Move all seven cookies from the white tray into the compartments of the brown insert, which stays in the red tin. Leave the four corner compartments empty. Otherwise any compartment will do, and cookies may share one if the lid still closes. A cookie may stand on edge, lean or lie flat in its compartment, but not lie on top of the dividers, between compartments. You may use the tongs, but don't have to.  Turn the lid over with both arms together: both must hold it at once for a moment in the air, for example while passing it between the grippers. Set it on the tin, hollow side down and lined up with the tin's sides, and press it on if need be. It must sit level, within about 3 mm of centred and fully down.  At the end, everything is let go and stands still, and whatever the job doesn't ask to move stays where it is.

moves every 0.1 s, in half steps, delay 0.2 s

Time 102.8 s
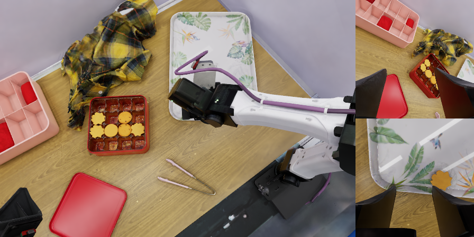C573 R518674313494584554600501510063 L418616242442527577559449562085

R548512517512508498500
R541510515510506497500
R539510512510504497500
R536510512509504495500
R539510512509504495500
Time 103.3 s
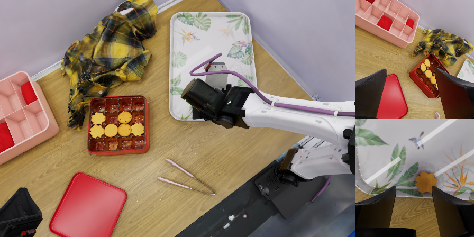C573 R524676314495583555600501507063 L418616242442527577559449562085

R539510509507504496500
R535508507507504496500
R529506507507504496500
R522504505506502495500
R522506505506502495500
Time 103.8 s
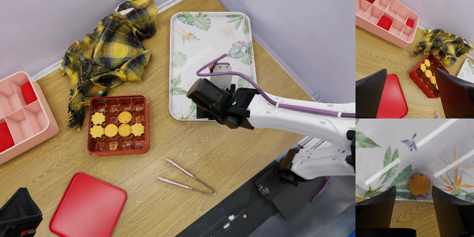C573 R527677315495582557600501506063 L418616242442527577559449562085

R524506503506504495500
R524506503505504496500
R521504503505504496500
R515498506505504496500
R508496506506502498500
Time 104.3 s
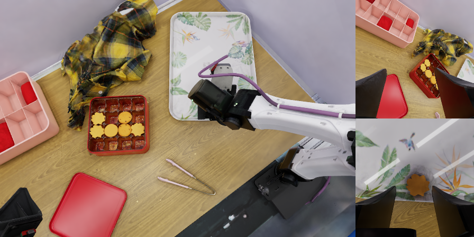C573 R528678314496582557600501507063 L418616242442527577559449562085

R505498506
R503500503
hold
hold
hold
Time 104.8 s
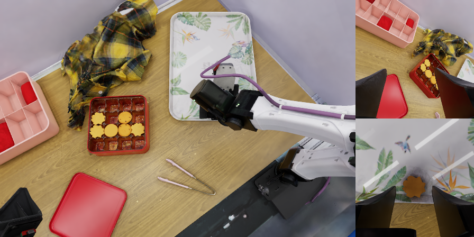C573 R529678315497581559600500506063 L418616242442527577559449562085

hold
R500510497
R500518497
R500524497
R499524498
R497520500
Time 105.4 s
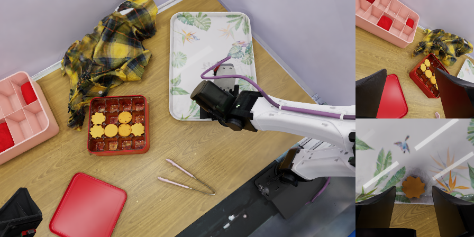C573 R530679315497581559600500505063 L418616242442527577559449562085

R497522500
R499526498
R499530498
R500526497
R499518498
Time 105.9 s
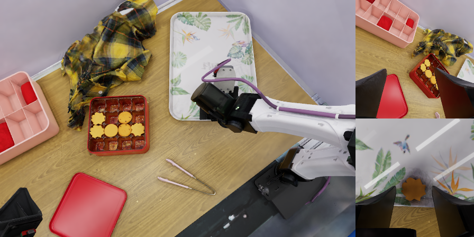C573 R530681315496580560600501505063 L418616242442527577559449562085

R499512498
R499510498
R500510497
R500512497
R500510497
